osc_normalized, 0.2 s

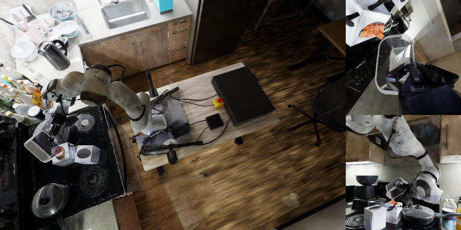R 561 3 283, 30 95 11, -75 16 64, 8. Camera -43 474 1254, -13 -36 -93, -94 35 0

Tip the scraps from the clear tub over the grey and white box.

[0.005, 0.003, 0.033, -0.189, 0.135, 0.002, 0.99]
